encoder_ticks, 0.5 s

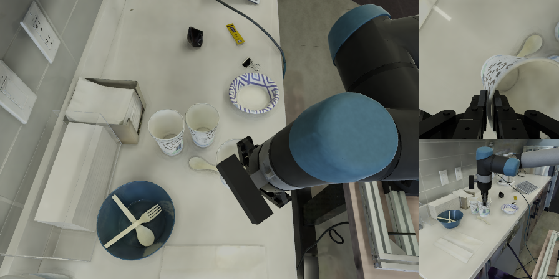R joints -172 -87 97 -107 -103 -30, 523 157 203, 15 -20 -97, 59 -77 25, 6. Camera 591 331 685, 3 -46 -89, -100 -7 0
95,1061,3146,829,878,1710,6

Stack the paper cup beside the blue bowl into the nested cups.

-6,1195,2897,927,893,1610,6
